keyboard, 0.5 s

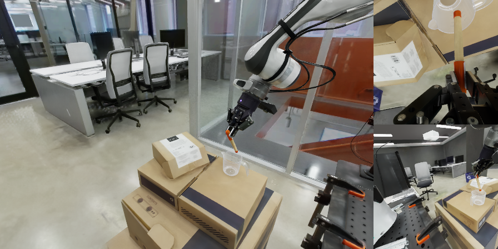R 163 380 655, -49 84 -24, 42 -2 -91, 16. Camera 595, -1 46 89, 100 2 0

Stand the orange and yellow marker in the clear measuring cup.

> f43 x16
